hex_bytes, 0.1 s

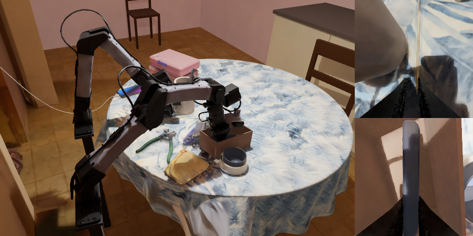R 173 720 888, 21 98 6, 25 1 -97, 19. L -33 754 1119, 50 86 11, -9 18 -98, 18. Camera 770, 0 57 82, 100 0 0

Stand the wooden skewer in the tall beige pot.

7F480481280A7FB804D9B800800800800800800D0E
